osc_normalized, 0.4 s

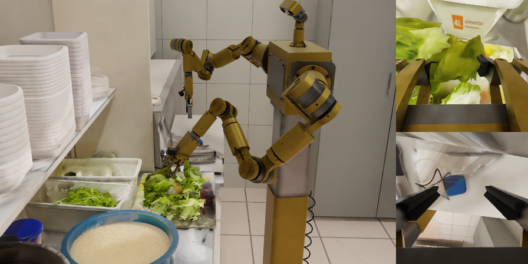R 364 -462 89, -1 1 -100, 0 -100 -1, 91. L 543 237 57, 62 3 -79, 5 -100 0, 50. Camera 556 1836 842, -10 -93 -34, -99 10 0

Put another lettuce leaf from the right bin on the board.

[0.000, 0.000, 0.000, 0.000, 0.000, 0.000, -1.00, 0.001, 0.002, -0.046, 0.002, 0.008, -0.001, -0.62]
